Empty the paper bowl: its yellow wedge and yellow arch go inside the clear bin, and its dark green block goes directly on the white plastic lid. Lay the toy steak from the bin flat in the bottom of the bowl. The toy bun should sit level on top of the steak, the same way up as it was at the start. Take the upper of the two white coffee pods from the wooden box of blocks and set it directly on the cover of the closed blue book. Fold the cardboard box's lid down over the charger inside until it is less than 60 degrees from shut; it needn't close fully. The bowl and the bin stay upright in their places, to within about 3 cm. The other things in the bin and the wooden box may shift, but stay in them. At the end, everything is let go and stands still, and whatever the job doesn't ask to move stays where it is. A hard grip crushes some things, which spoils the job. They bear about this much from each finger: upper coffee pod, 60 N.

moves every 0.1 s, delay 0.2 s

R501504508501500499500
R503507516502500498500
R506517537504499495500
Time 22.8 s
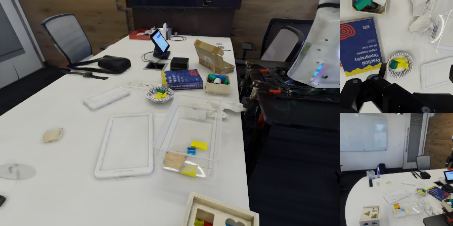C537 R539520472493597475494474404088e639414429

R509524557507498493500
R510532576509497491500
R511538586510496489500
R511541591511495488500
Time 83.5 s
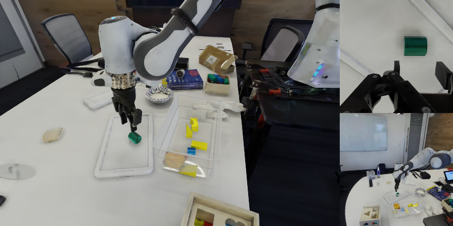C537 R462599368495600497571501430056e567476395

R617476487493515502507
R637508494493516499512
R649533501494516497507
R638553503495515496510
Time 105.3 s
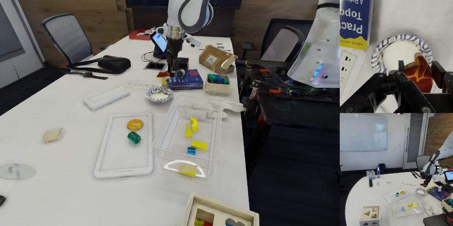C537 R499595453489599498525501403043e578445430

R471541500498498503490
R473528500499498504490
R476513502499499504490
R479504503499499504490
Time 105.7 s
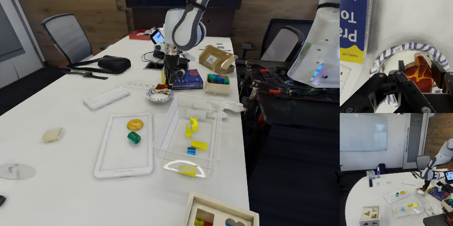C537 R496610453490599497526500403043e571457433

R481498503499499503490
R483496503499499503490
R484496503499499503490
R486497502499499503490
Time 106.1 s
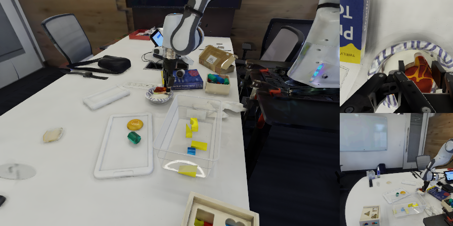C537 R494613453489599498526501403043e569460433

R489498502
R493500501
R496501500
hold
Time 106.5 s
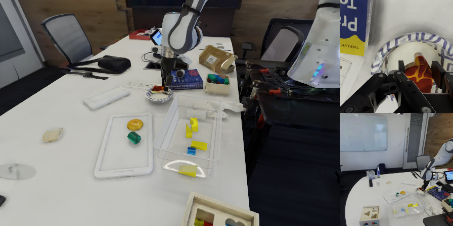C537 R491612454487599497526501404043e569461433

hold
hold
hold
hold
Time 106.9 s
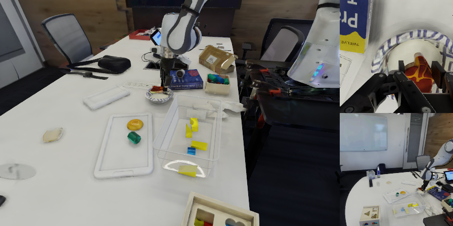C537 R490612454487599497527501404043e568462433

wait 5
R502505500
R502511501
R502517501
R501521501
R498524501
R496524501
R495522502
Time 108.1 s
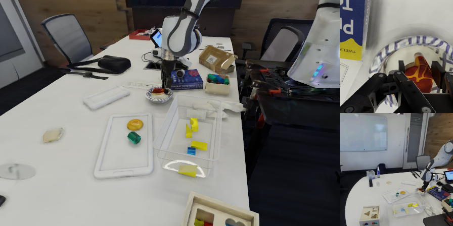C537 R492617453488599496527499404043e568464434

R494520502
R494514502
R494509502
R495505502
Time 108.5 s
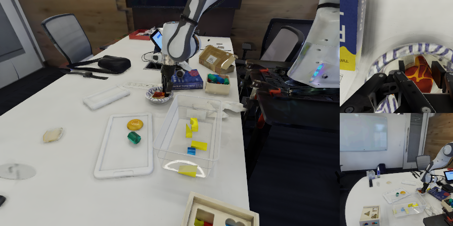C537 R492622453489599496527499404043e566468435

R495503502
R497502502
R498502501
R500501501500500500514
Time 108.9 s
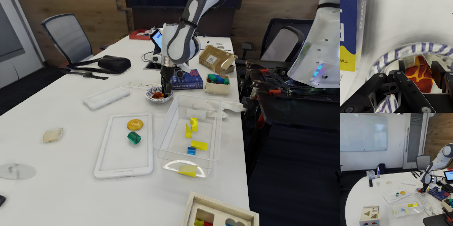C537 R491623454487599496527500404043e566470435

R500501500500500500513
R500500500500500500513
R500500500500500500507
hold
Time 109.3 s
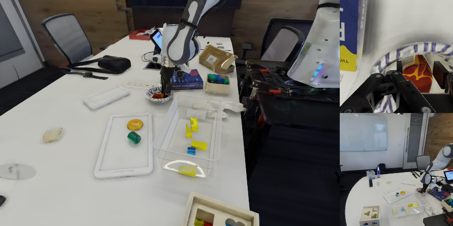C537 R490623454487599497527500404056e565470435

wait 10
R502490500
R503481500
R502473497
R503466493500499499500
R498467476500496497505
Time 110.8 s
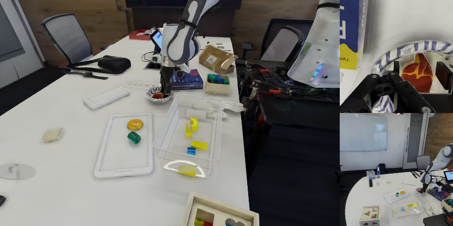C537 R489622454486599497527501404056e566469434

R493472459501494495505
R483477440502491494510
R476482431504490493506
R470486427505490493511
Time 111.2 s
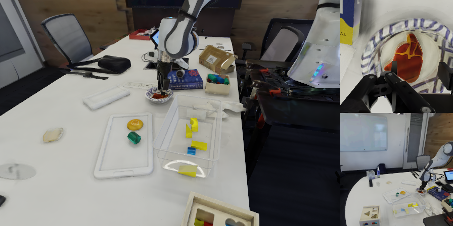C537 R486615447486599495531500405062e567466431

R466489430506490493506
R463493434506490493510
R461497438506491493505
R462501445507491494509
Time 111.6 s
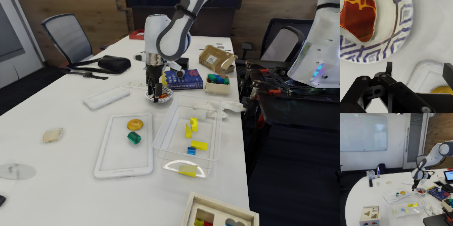C537 R476610419492600494544498410074e565467416

R462503450507492494505
R466507459507494495508
R469509466507495496505
R477518482507497497500
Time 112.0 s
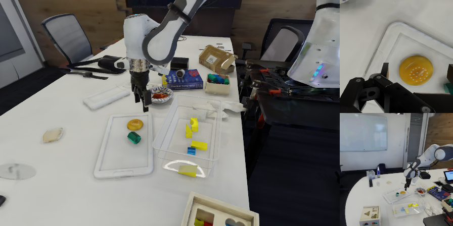C537 R466608399498600494554496416084e564475408

R484527494507499498500
R491528504507501498500
R496526508507501499500
R497516509507501499500
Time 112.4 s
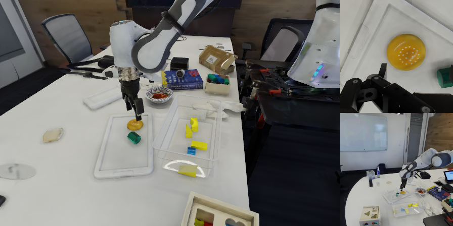C537 R461613392499600494557495418087e562484405

R497506508506502499500
R497500507506502499500
R498497507506502499500
R499497507506502499500
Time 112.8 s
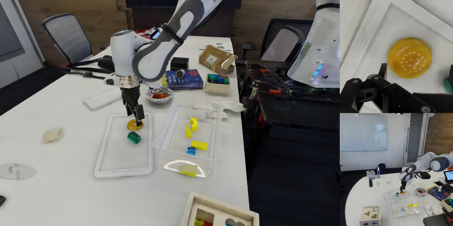C537 R460618392500600495557496418087e561490405

R501498508506502499500
R501499506505502499500
R501500503503501499500
hold
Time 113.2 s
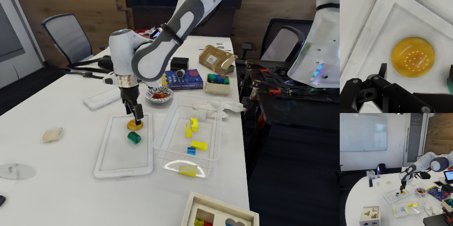C537 R460618394500600498557498418087e561490405

hold
hold
hold
hold
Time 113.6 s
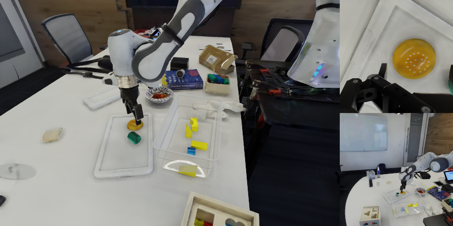C537 R460618394501600500556500417087e562491404

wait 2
R500504500
R500509500
R500513500
R499515500
R499515500
R498515501
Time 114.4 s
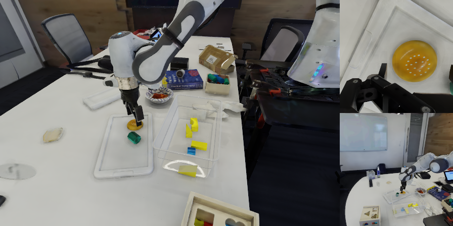C537 R461620394501600500556500417087e561493404

R498514501
R498513501
R497509501
R496505501
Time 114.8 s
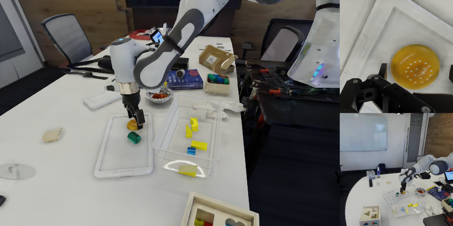C537 R461625394501600500556500417087e561497404

R496502501
R496500501
R497500501
R498500501
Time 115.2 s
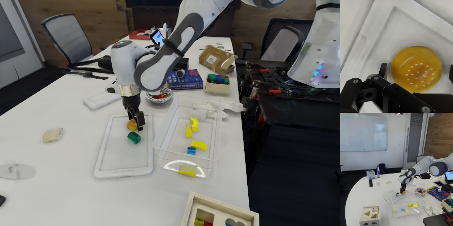C537 R461626394501600500557500418087e561498404

R499500501499501501460
R499501500499501500460
R500501499499501500460
R500501498499500500460
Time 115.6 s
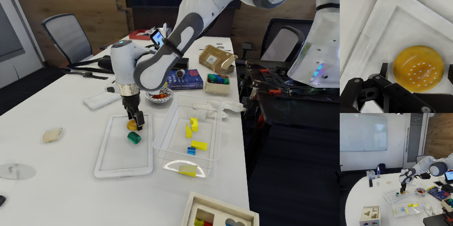C537 R461626395501600500556500417080e561498405

R500501497500500500460
R500501497500500500460
R500501497500500500460
R501501498
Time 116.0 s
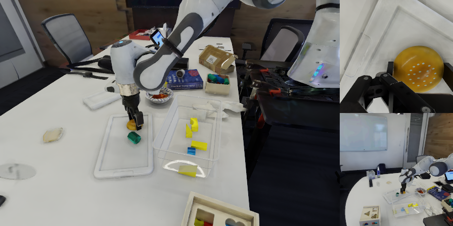C537 R460626395501600500556500417071e561499405

R501501498
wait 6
R502493500
R503485501
R504477501
R504468502
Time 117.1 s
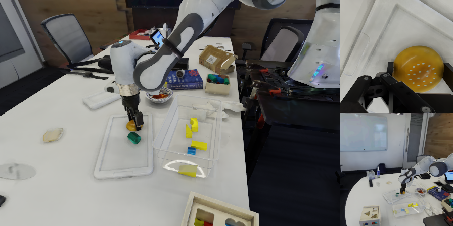C537 R460626394501600500556500417071e561498404

R508459513
R513453524
R523455547
R531459566
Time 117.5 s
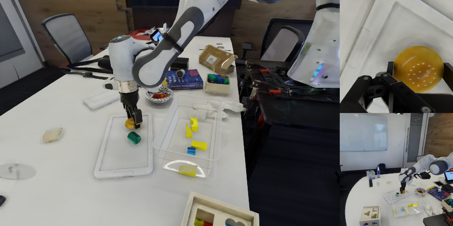C537 R460620394500600500555500417071e561492405

R539466581
R545470587
R548474587
R549476583
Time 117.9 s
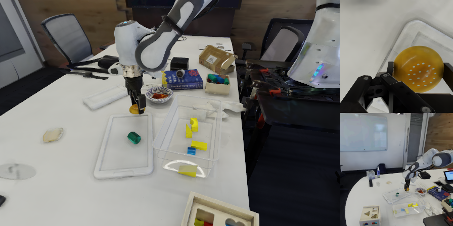C537 R465613414500600501554501416071e562480412

R546479576499497500490
R543480569499497501490
R537484557499497501490
R532486548498497501490
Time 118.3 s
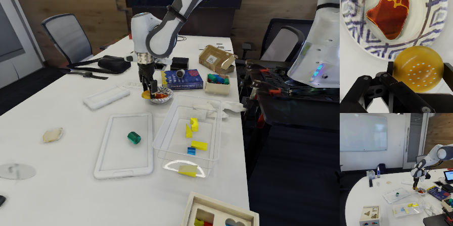C537 R475610439501600501554500416071e564471422

R523497530498497501490
R516506517498498501490
R510510505499498502490
R505512500499498502490
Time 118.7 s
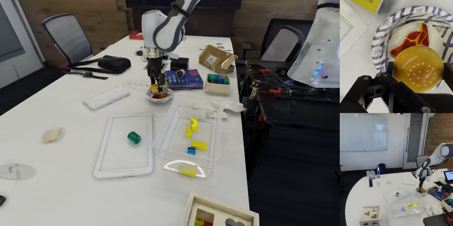C537 R482611451502600501554500416071e565468428

R503507500499498502490
R501502502499498502490
R499496504499498502490
R498494505499498503490
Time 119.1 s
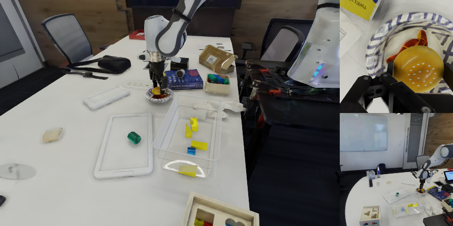C537 R484616451503600501554499416071e565470428

R498493505499498503490
R498493505499498502490
R500494504
R501494502
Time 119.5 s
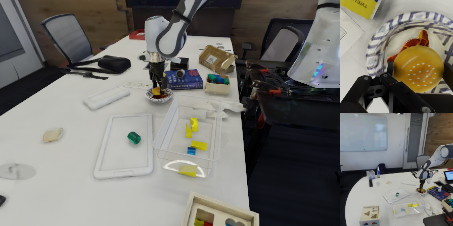C537 R483616451501600501555500417071e565470429

R501494501
R502495499
R503497498
R504499497
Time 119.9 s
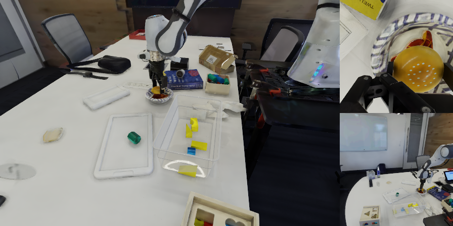C537 R483615452500600500556500417071e565469429

R503500498
R502500499
hold
hold
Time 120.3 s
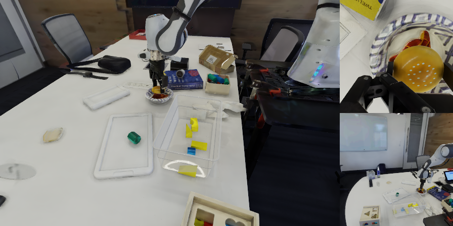C537 R484614452501600500556499417071e565469429

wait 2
R499506500
R498512500
R498518500
R498524500
R497525501
R495525502
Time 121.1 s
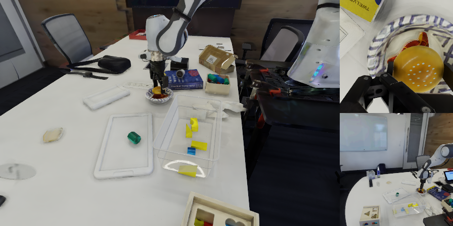C537 R485616451501600500556499417071e565469429

R493519502
R491514502
R490510502
R490508502
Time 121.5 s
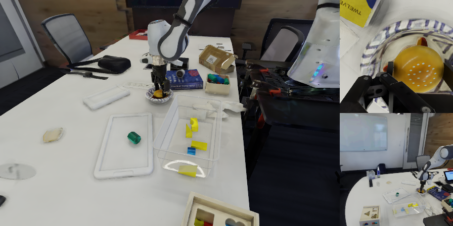C537 R486620451502600500556499417071e564472429

R490508502
R492508502
R495507502500500501514
R498505501500500500513
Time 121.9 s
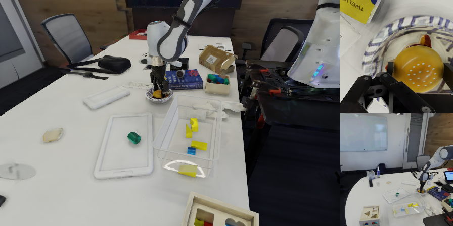C537 R484621452501600500556500417071e564473429

R499502500500500500514
R500499500500500500508
R501498499
R502498499
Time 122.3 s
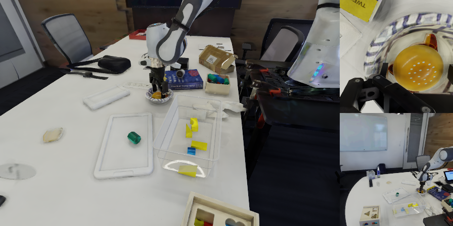C537 R483623452500600500556500417084e563475430

R502498499
R502498500
R502498500
R502498500
R502498500
R502498500
R502498500
R502498500
R502498500
R502498500
R502498500
R503499500
R503499500
R502500500
hold
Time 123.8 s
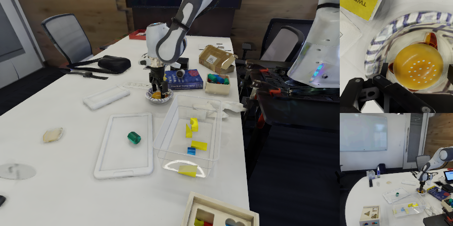C537 R483622452500600500556500417084e563475430

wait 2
R500491500
R501482500
R502472500
R503465499
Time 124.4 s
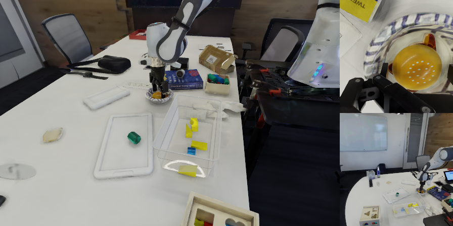C537 R483621452500600500556500417084e564473430

R507450499
R510437499
R512429499
R514425499
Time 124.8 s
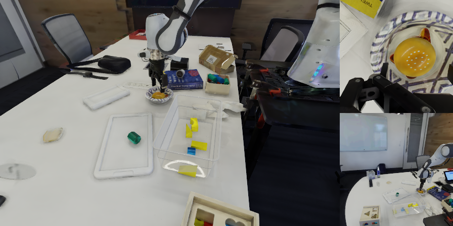C537 R483609452499600499555499417084e567464429

R514434498
R514444499
R513462500502499498500
R510476502503499498500
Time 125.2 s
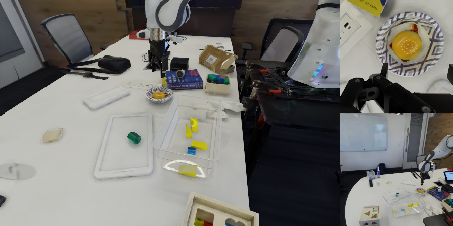C537 R484590451499600498555498416084e573452428

R507489503503499499500
R504497504504499499500
R502500504504498499500
R500500504504498499500
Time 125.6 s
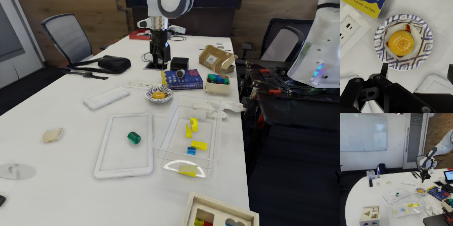C537 R487582450500600497555497416084e578445427

R499499505504498499500
R498499506504499500500
R498499505
R498499503
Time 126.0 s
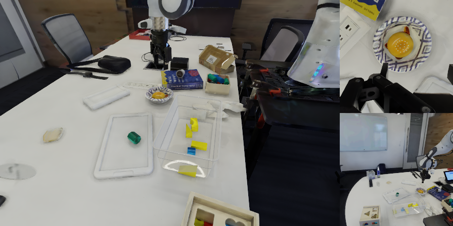C537 R488582450500600498556498417084e578445427

R497500501
R497500500
R497500500
R498500501
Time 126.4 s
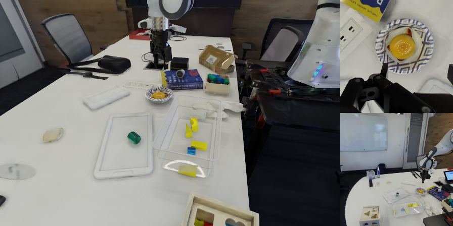C537 R488582451501600500556500417084e578445426

R498500501
hold
hold
hold
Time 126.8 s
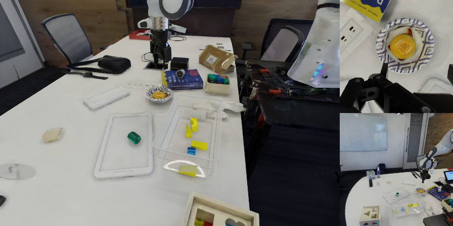C537 R487582451500600500555500417084e578445426

hold
hold
hold
hold
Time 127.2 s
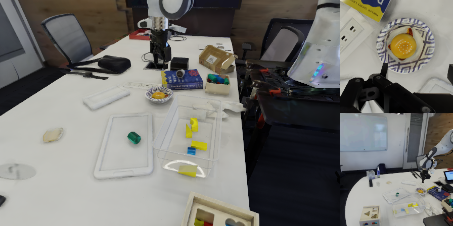C537 R487582451500600500555500417084e578445426

hold
hold
hold
hold
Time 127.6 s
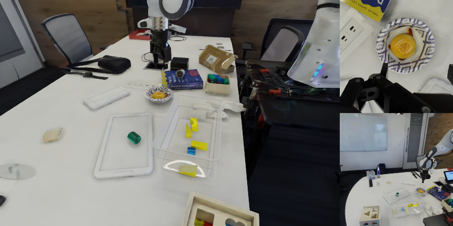C537 R487582451500600500555500417084e578445426

hold
hold
hold
hold
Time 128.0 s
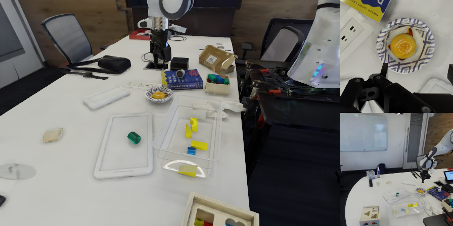C537 R487582451500600500555500417084e578445426

done
